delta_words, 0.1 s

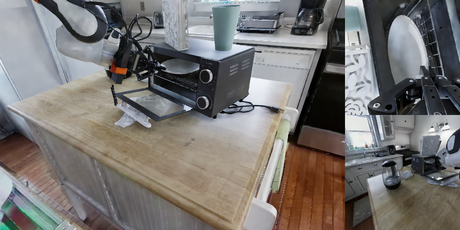R -52 237 714, 87 40 27, -39 92 -9, 3. Camera 378, -3 53 85, 100 5 0

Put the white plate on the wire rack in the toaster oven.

R right 15 down 17 away 14 tipnear 2 tipleft 2 close 3
